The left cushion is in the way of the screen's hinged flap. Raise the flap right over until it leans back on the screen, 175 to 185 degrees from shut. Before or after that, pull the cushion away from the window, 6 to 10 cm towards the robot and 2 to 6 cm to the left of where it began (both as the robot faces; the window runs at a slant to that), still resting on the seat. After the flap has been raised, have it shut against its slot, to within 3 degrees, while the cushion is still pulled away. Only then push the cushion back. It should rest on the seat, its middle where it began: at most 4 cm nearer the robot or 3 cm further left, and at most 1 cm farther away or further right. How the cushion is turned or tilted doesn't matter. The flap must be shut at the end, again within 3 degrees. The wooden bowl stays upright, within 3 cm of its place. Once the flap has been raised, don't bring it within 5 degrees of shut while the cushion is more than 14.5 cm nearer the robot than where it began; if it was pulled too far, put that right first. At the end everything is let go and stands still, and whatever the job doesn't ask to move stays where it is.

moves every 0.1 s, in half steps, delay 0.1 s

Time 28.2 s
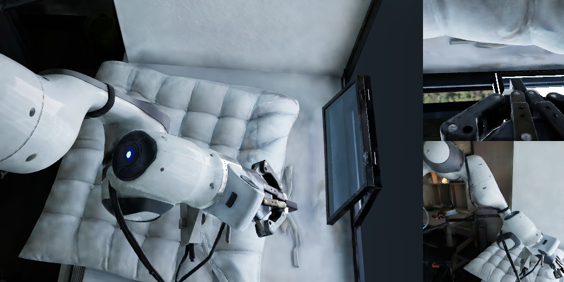C561 R537707334569572507497493600000e416594311

R599522532
R590520534500502504500
R587520531
R583520529
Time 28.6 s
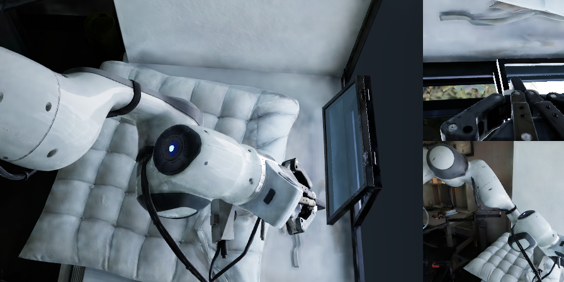C561 R550707335567574505499494600000e419602314

R571520527
R561522525
R553522524
R549520524
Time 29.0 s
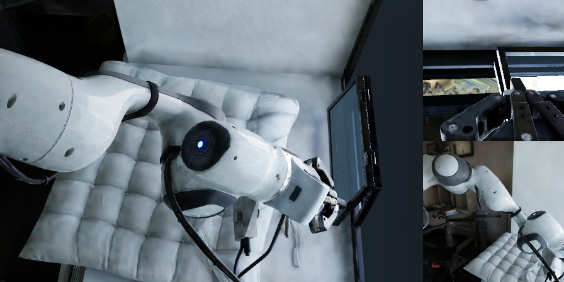C561 R558708335567574505499494600000e421608315

R545518523
R541518521
R528518520
R525512519
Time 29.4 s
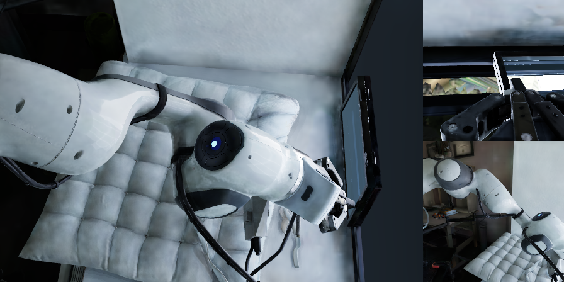C561 R560709336566575505499494600000e422611314

R499496519504498502500
R475480520503498503500
R455470521502498505500
R431432521502498512500
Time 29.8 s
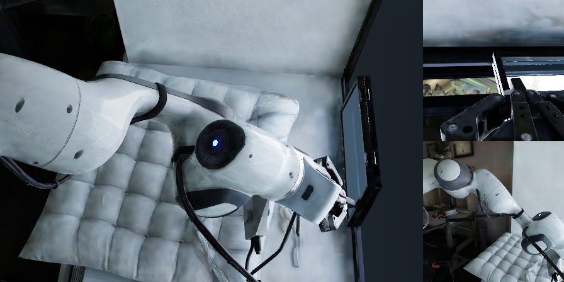C561 R560707336566575505499494600000e420608315

R411402522501498518500
R422418516501498518500
R436450513502498516500
R455486505501500513500e471462508
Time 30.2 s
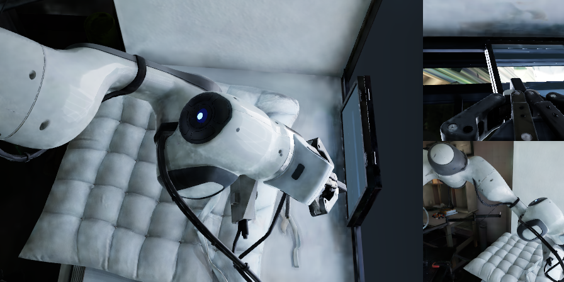C561 R553695339564577505499494600000e415599316

R469510502500498511500
R479516504499498508500
R485514511500498506500
R490506513
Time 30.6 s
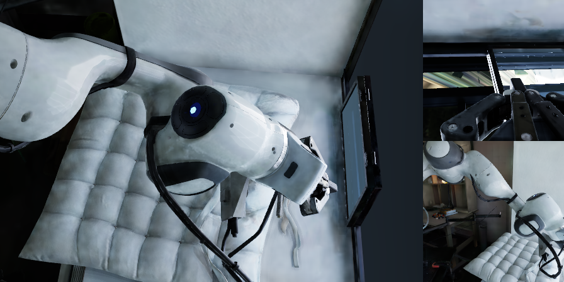C561 R549695338561579505500494600000e412594317

R497500512
R501498507
R504498502
R506498500
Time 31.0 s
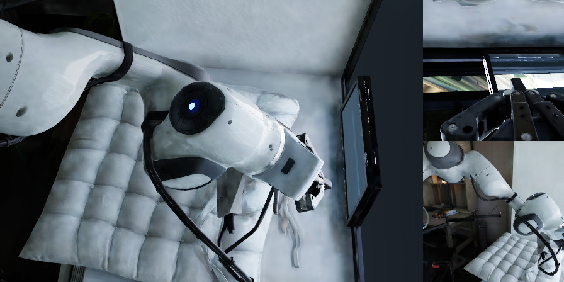C561 R548695339560580505499494600000e411594317

R506498500
R506500502
R505500504
R505500504
R504500502
hold
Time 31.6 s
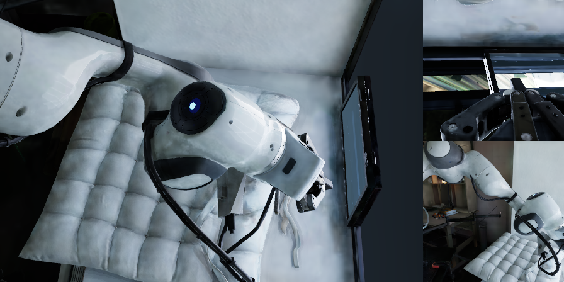C561 R548695339560580505499494600000e411594317

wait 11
R495500507e499496497
R482502517505500504500e494488498
R459502531507502509500e486476498
R433500548509506515500e472460499
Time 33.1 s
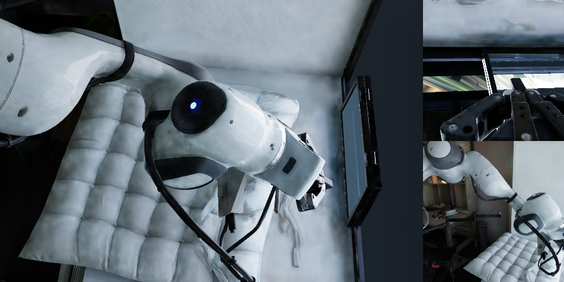C561 R548696340560580506499493600000e411594318

R399498563513508521500e458442498
R362496573514510525500e441422496
R328496579513512531500e429404488
R295496579512512535500e418394479
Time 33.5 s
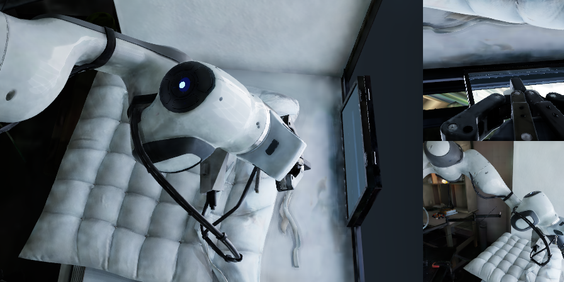C561 R535698353552585510503487599000e406589319

R270496571510514539500e411386470
R249498560508514540500e406384460
R231498546504514538500e405384448
R296494518501510529500e427410451
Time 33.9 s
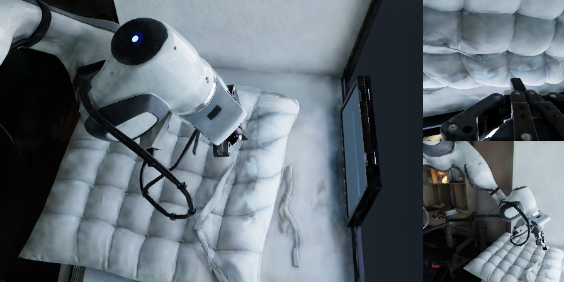C561 R505699368537592511511483598000e396578317

R289494505499510528500e428412443
R278494494495512528500e428416434
R251496487492512529500e422414425
R236494481491512527500e419414417
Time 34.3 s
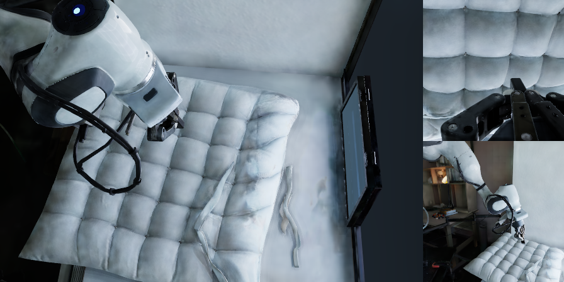C561 R481700372527596509516486598000e388570313

R241492468488510523500e421420412
R259490451488508519500e429428409
R285490438488508514500e438438408
R315490433489508511500e447446412
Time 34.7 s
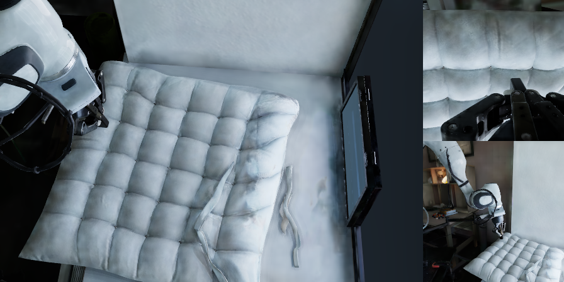C561 R447701372517599503520493598000e378561306

R346490433490506509500e458456418
R378490439491506505500e469466429
R413490449494504504500e478474443
R444492462e485482457
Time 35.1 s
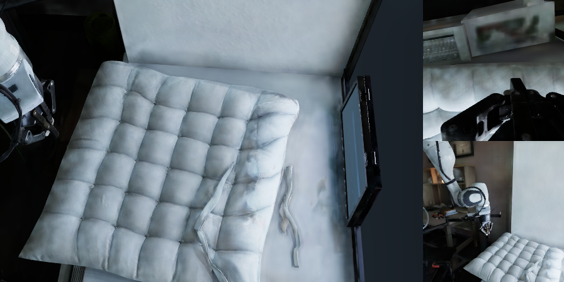C561 R427701366513599498522499598000e373556298

R465492470
R474494474
R477496478
R477496478
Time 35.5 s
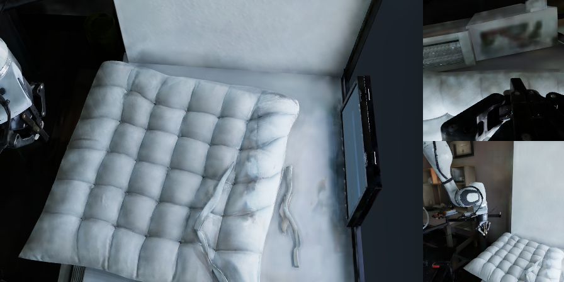C561 R424700365512599498522499597000e372555295

R477496478
R479496483
R485494490
R491496496
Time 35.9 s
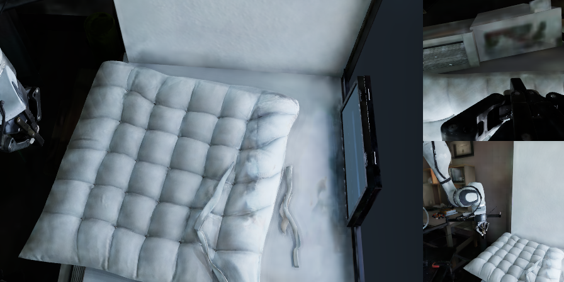C561 R422700362512599497523500597000e371554294

hold
hold
R504502502
R504504502
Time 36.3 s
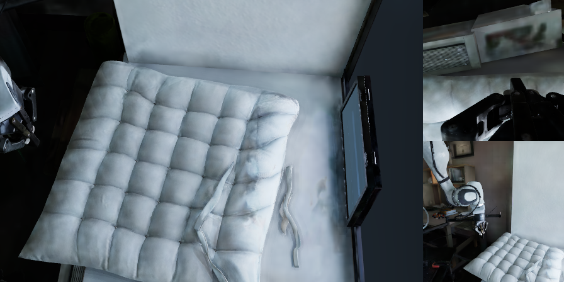C561 R421699362512599497523500597000e371553292

R504504502
R504504502
R504504502
R504504502
R504504502
R504504502
R504502502
R504502502
R503500503
R503500503
R505500504
R503500503
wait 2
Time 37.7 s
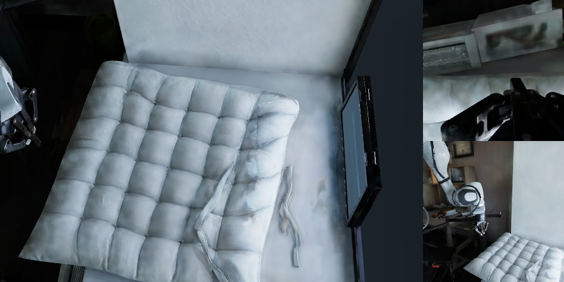C561 R421700362512599497524500597000e371554293

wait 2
R500530500
R500560500
R501578503
R501596503
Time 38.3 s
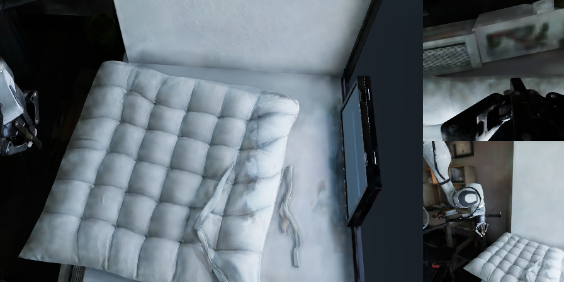C561 R421705361512599496523501597000e372556298

R500604504
R499598508
R519582506
R540566501
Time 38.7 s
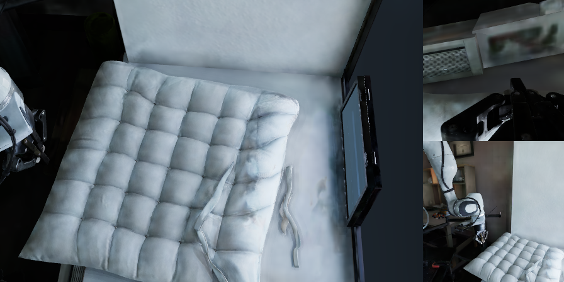C561 R421718360513599495524502597000e375561308

R561544499
R572530497
R570516498
R562508502506500502500
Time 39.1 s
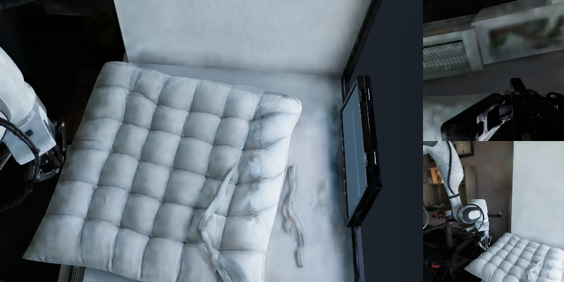C561 R430724359513599494524503597000e380566313

R552504504506500502500
R532502507
R526502506
R520502504
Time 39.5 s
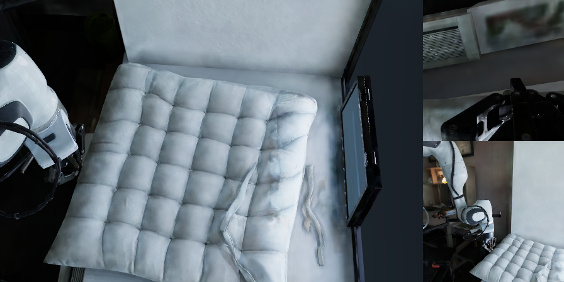C561 R437724358513599495524502597000e384568313

R521502502
R521500502
R522500500
R520500499
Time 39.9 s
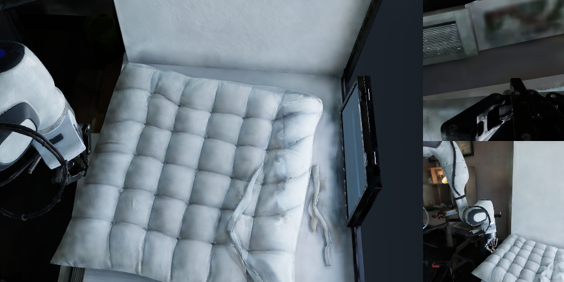C561 R441724358513599496524501597000e386568313

R520500499
R513500501
R508500501
R501500503
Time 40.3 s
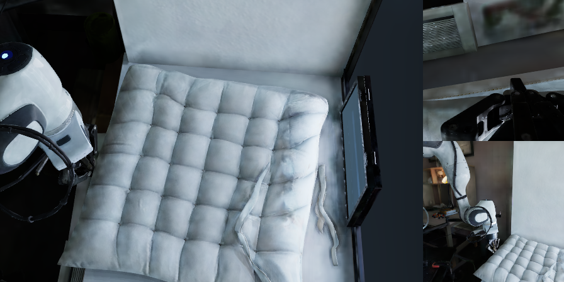C561 R443724358514599496524501597000e387569313

hold
hold
hold
hold
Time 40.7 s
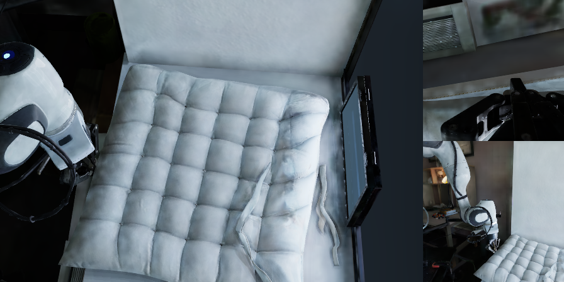C561 R443724358513599497524500597000e387569313

hold
hold
hold
hold
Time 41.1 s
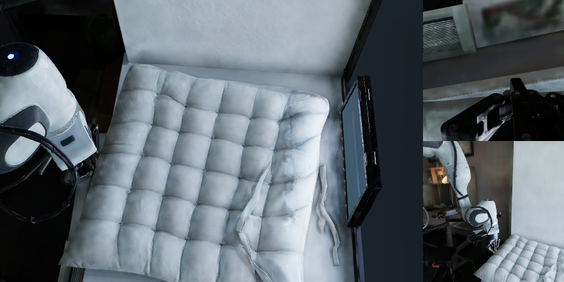C561 R443724358512599497524500597000e388569312

hold
R475470503
R450442506
R444408505501500498540
R444380501501502498540
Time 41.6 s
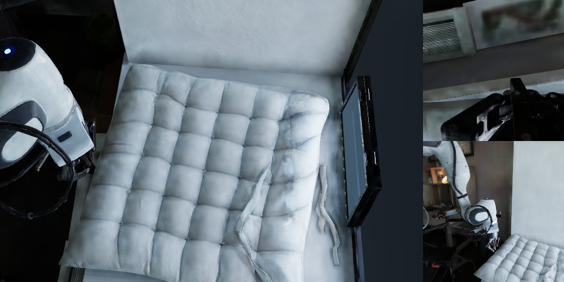C561 R441722360511599497523501597002e386567311

R454364490501502498540
R466356482501504498540
R475358477501504498540
R477362478502504496540
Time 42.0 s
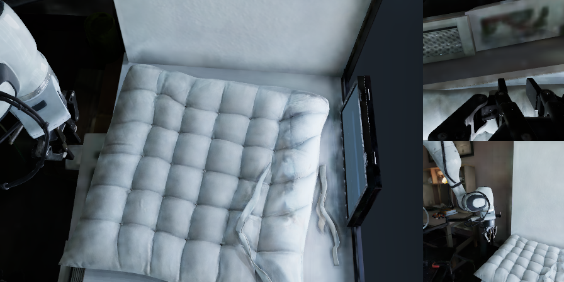C561 R436701362510599497522501598039e377557298

R480404479502504496540
R482446480502504496539
R487480479499504497530
R490500481499502497522
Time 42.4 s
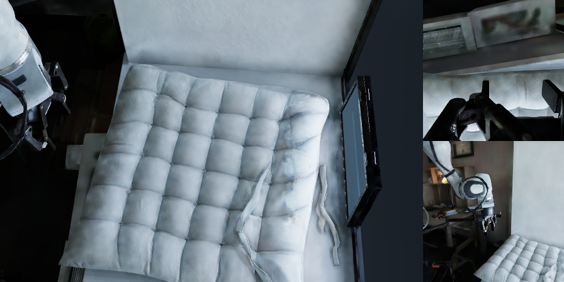C561 R434689362510599498522500597070e373552288

R493504486497502497513
R494504489
R497500492
R497498497
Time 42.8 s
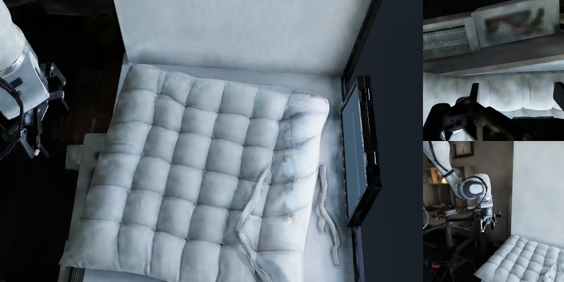C561 R433690360511599496523501597088e372552287

R501496498
hold
hold
hold
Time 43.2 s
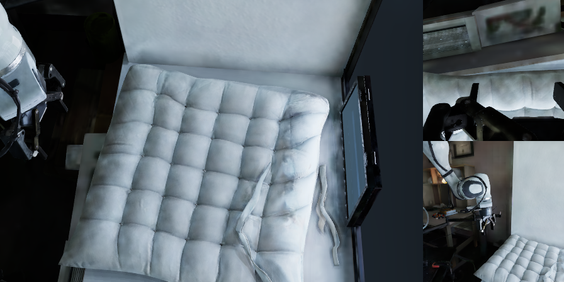C561 R433689359512599496523501597088e372552286

hold
hold
hold
hold
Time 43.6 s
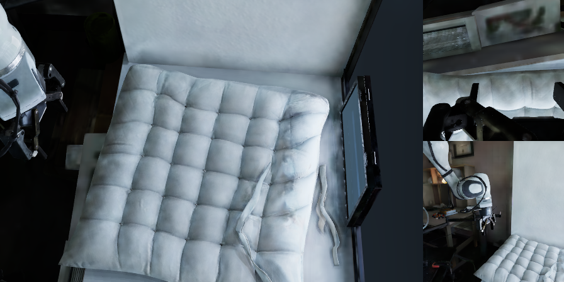C561 R433689359512599496523501597088e372552286

hold
hold
hold
hold
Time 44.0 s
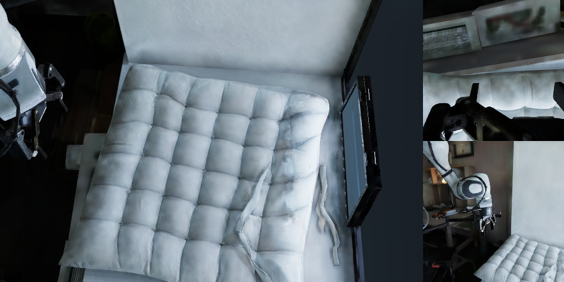C561 R433689359512599496523501597088e372552286

hold
hold
hold
hold
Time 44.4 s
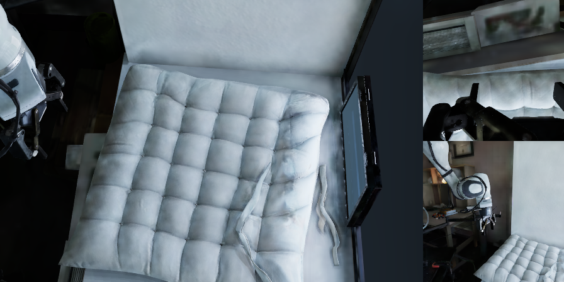C561 R433689360512599497523501597088e372552286

done
